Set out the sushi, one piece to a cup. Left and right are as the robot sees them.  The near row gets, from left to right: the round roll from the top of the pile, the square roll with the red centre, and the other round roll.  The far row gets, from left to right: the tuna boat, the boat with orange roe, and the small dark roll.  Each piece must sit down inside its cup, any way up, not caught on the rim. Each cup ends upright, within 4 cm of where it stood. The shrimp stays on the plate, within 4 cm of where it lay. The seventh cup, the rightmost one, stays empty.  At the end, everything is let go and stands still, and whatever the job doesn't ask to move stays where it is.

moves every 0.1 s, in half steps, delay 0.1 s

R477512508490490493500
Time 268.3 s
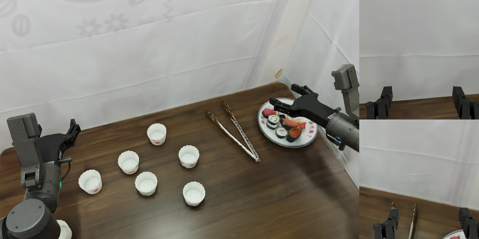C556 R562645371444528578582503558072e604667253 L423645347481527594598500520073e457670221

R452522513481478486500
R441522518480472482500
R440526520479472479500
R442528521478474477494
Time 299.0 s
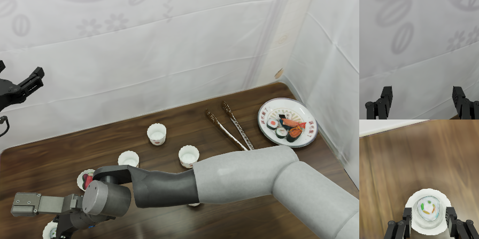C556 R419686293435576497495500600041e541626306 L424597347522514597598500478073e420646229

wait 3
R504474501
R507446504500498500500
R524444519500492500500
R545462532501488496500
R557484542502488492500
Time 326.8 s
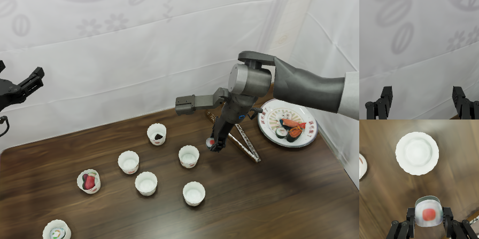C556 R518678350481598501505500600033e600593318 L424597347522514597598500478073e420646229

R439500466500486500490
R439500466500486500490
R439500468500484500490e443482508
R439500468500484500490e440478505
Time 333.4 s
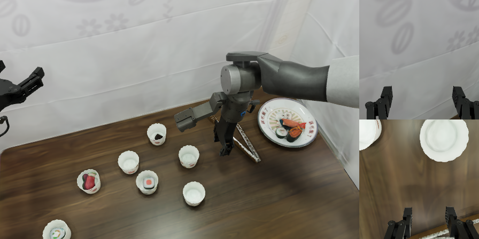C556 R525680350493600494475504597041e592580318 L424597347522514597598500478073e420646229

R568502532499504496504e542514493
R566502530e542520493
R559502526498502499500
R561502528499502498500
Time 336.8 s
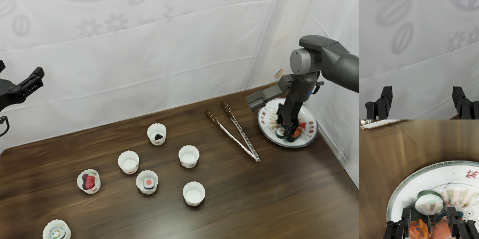C556 R576690371502600491481509598044e609590314 L424597347522514597598500478073e420646229

R496514501e504518501
R496512499
R498512499
R498512501
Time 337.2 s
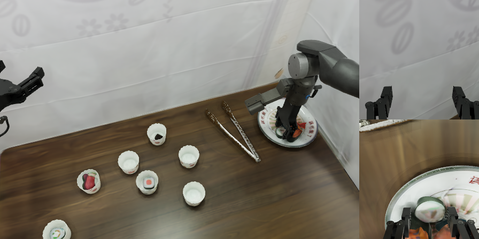C556 R575693371502600491480509598044e609592315 L424597347522514597598500478073e420646229

R498512501
R496506501500502500480
R496502501499502502480
R495498503499500502487
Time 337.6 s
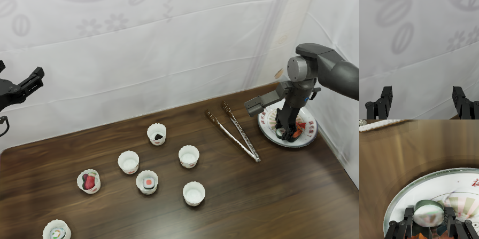C556 R576695371502600491481509598038e609593315 L424597347522514597598500478073e420646229

R498498501500500500487
R496498501500500500487
hold
hold
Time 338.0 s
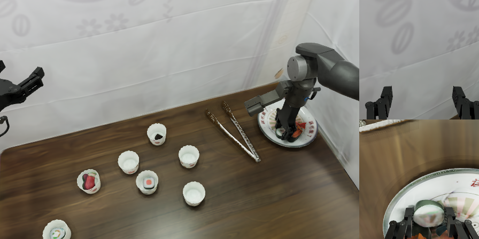C556 R575695371502600491481509598038e609593315 L424597347522514597598500478073e420646229

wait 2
R496486501
R493470504
R494448505
R497434503
R489432495
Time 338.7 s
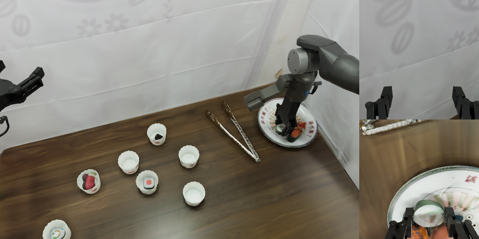C556 R574688371502600490481510598038e609590315 L424597347522514597598500478073e420646229

R479438486502498501490
R465460471500494500490
R455476462500494500490
R446490455500492500490
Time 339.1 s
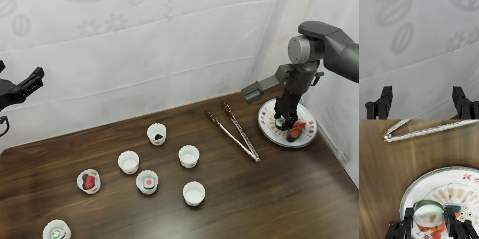C556 R569678367502600491479509597038e611585313 L424597347522514597598500478073e420646229

R441496458502492501490
R442500456500492500490
R442500456500492500490
R444500457500492500490
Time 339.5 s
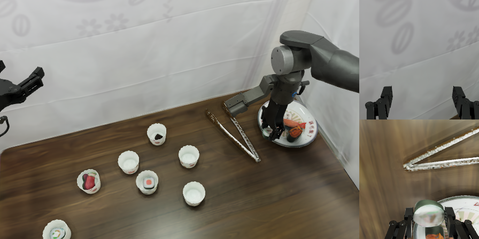C556 R558677358503600491475509596038e609583313 L424597347522514597598500478073e420646229

R444500457500492500490
R444502457500492500490
R442502456500492500490
R443502454500494500490
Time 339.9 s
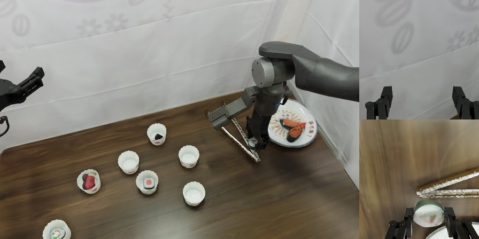C556 R546677350503600491470509595038e605582315 L424597347522514597598500478073e420646229

R443502454500494500490e466486509
R444504455500492500490e464486508
R450502458502492499490
R448502458500492500490
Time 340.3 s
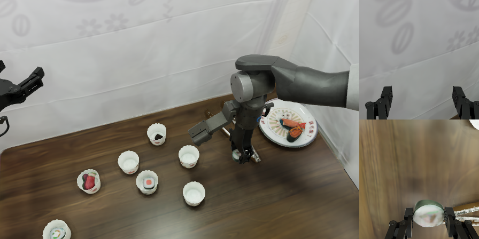C556 R535677341503600491466509594038e598581317 L424597347522514597598500478073e420646229

R443502454500492500490
R444502457500494500490
R446502457500492500490
R468502474
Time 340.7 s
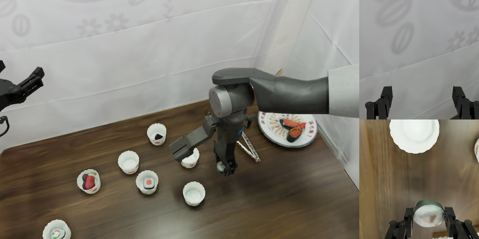C556 R523678332504600492462509592038e591581318 L424597347522514597598500478073e420646229

R471502477
R471502477500498500490
R467502476e470492502
R478502483500496500490e475490499
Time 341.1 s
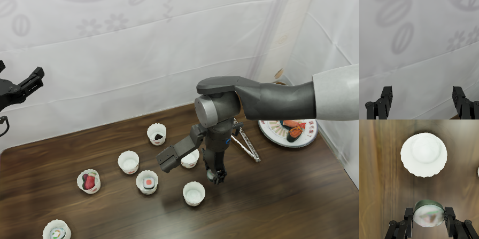C556 R517678326504600491459510591038e586582319 L424597347522514597598500478073e420646229

R486500492
R488502492
R488502492
R488502490500498500490
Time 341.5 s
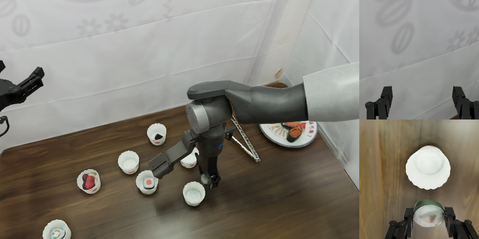C556 R513678324504600492458509590038e582581319 L424597347522514597598500478073e420646229

R488500492
R488500492e484486497
R490500493e485484496
hold
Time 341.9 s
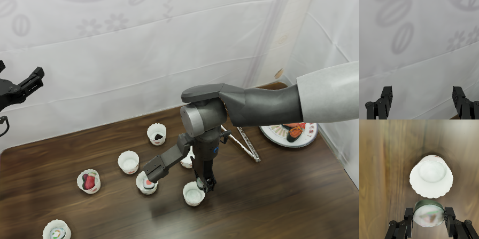C556 R511678322504600491457510590038e580580319 L424597347522514597598500478073e420646229

hold
hold
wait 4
R487512494
R476522489
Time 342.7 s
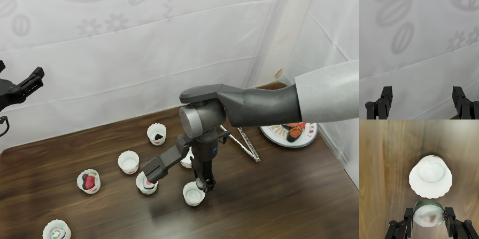C556 R510678322504600492457509590038e579579319 L424597347522514597598500478073e420646229

R479520486500498500490
R486516490
R492516493
R492518493e484498499
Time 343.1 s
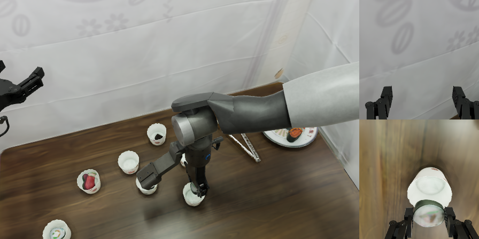C556 R507683320504600492456509589038e575582320 L424597347522514597598500478073e420646229

R493514496e484494497
R499512502
R499514502
R501516498
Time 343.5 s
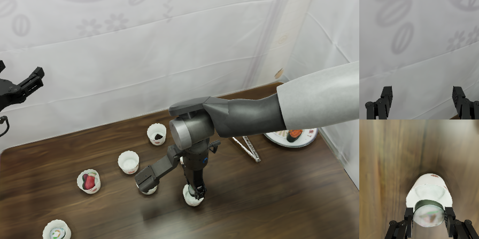C556 R506685320504600492456509590038e573582320 L424597347522514597598500478073e420646229

R501516498
R501510498498500499514e494496498
R501504498498500499508e494492498
R501500502500500500505
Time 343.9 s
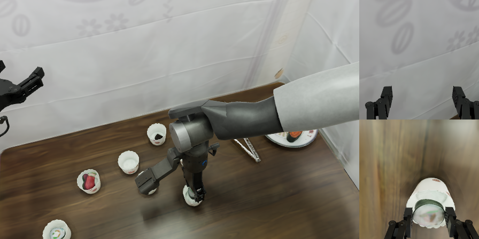C556 R506687319504600491456510590043e572583320 L424597347522514597598500478073e420646229

hold
hold
hold
hold
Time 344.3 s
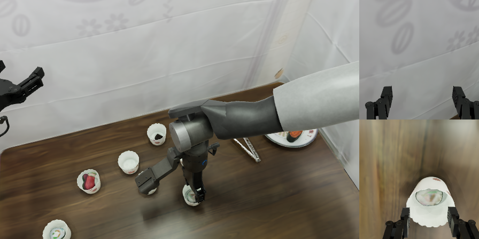C556 R506687319504600491456510589046e572582319 L424597347522514597598500478073e420646229

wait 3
R502472501
R506446502
R522444517502496501500
R538456528504494501500
R554480535504496501500
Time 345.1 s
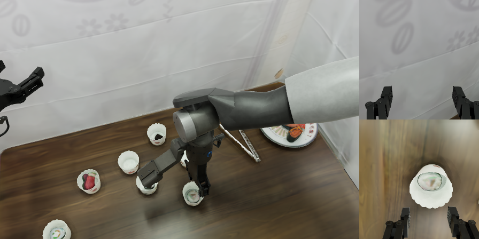C556 R509679321504600492455509589046e576576318 L424597347522514597598500478073e420646229

R558496536502494501500
R563504535500494500500
R562502537502494501500
R562502537
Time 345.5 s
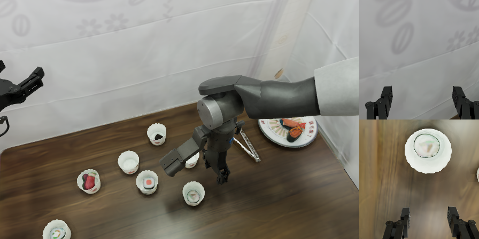C556 R520678329503600494451507587046e586573317 L424597347522514597598500478073e420646229

R563502535502496501500e557514496
R563502535502494501500e562522495
R558502531499494502500
R555502533500494500500
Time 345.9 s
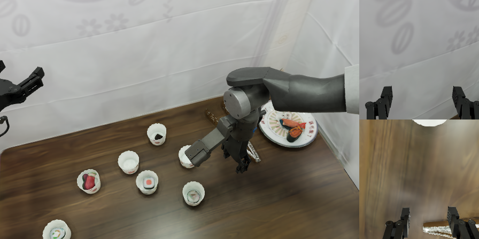C556 R533678336503600495447506585046e597575315 L424597347522514597598500478073e420646229

R560502538502494501500
R562502539502494501500e552520486
R564502537502496501500e554526487
R556502535501496502500
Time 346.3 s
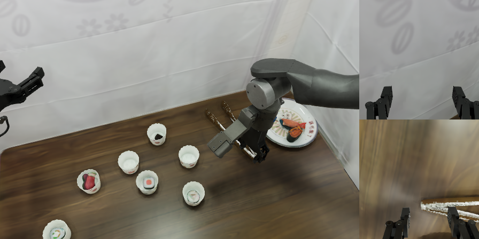C556 R545679344503600497443504582046e606577313 L424597347522514597598500478073e420646229

R556500537501496502500
R560502538502496501500
R562502537502496501500e540524485
R562502537502494501495e540528485
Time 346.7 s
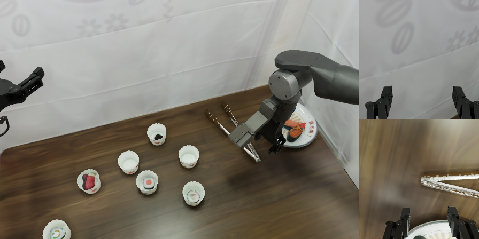C556 R557679351502600498439503579046e613580310 L424597347522514597598500478073e420646229

R558502538501496502495
R558502538502496501500
R558502536502496501500
R538502521
